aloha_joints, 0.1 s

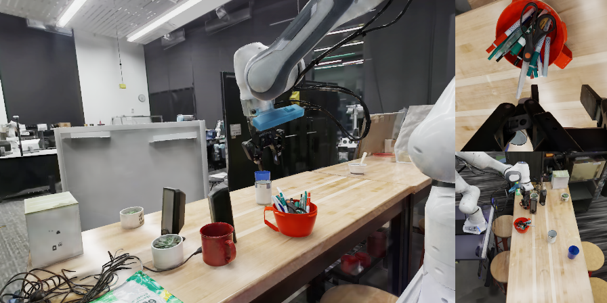R joints -8 -22 13 -145 -14 126 31, 431 -15 221, 5 -29 -96, 33 91 -26, 52. Camera -40 537 348, 77 -63 -11, -64 -77 -5
[-0.140, -0.386, 0.230, -2.523, -0.245, 2.199, 0.538, 0.60]

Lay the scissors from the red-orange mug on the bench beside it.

[-0.217, -0.373, 0.233, -2.597, -0.333, 2.352, 0.676, 0.60]
